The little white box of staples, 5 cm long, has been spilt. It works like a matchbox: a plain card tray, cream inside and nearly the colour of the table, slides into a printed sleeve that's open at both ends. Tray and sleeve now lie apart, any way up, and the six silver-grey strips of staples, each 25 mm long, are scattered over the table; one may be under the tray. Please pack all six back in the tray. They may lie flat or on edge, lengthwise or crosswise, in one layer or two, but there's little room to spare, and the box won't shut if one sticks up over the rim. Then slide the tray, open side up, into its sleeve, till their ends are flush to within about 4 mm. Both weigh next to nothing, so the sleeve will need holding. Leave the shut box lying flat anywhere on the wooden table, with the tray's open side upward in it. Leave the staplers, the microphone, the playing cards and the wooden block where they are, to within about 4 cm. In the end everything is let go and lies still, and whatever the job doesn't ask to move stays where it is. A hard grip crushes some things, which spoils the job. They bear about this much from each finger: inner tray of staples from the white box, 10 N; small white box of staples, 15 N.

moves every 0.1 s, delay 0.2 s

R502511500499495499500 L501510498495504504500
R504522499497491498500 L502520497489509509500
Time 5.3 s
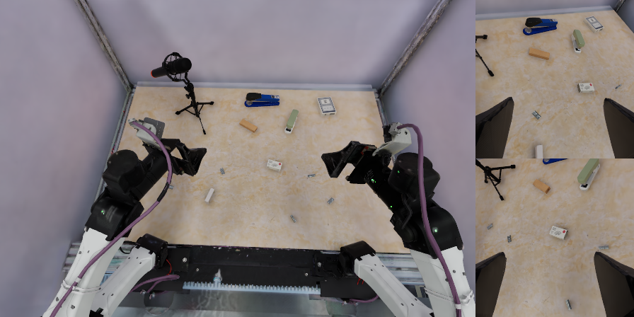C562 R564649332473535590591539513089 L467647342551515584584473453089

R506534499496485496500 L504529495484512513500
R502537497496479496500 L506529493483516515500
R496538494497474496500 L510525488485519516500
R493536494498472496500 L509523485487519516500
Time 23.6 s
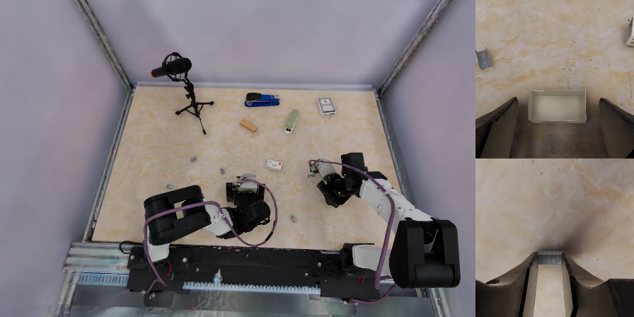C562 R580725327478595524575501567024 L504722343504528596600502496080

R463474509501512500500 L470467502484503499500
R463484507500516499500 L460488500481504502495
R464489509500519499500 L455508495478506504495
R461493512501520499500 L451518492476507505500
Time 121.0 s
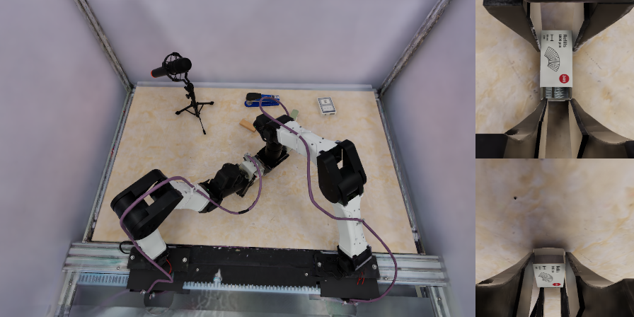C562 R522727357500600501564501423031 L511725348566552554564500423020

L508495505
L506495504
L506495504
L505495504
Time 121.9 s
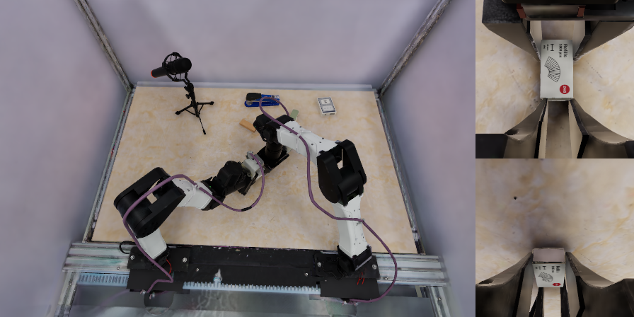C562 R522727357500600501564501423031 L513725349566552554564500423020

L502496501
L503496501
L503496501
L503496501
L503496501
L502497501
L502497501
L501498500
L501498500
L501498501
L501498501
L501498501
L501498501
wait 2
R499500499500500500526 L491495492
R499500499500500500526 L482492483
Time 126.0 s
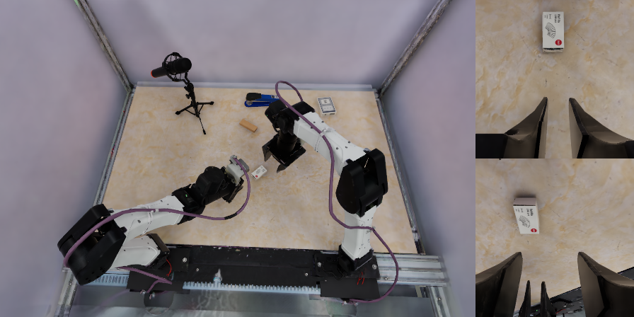C562 R529705352500600501564501423056 L500709337566551554563500422020

L501498502
L501498501
L501499501
L501498501
L501499501
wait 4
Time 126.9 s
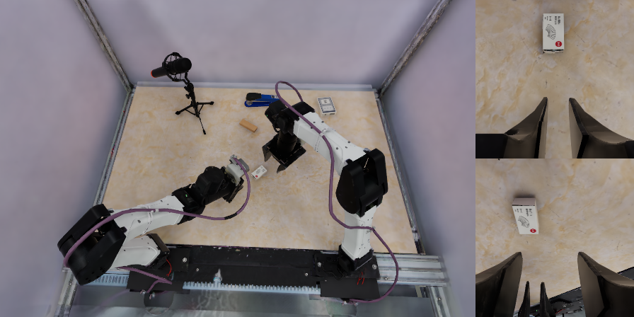C562 R529705352500600501564501423056 L500709338567551554563500422020

hold
hold
hold
hold
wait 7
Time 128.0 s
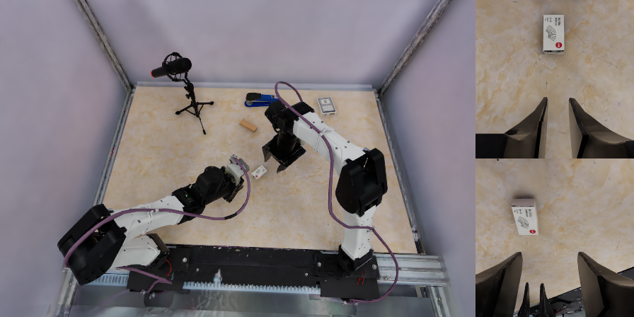C562 R529705352500600501564501423056 L501709338567550555563500422020

done
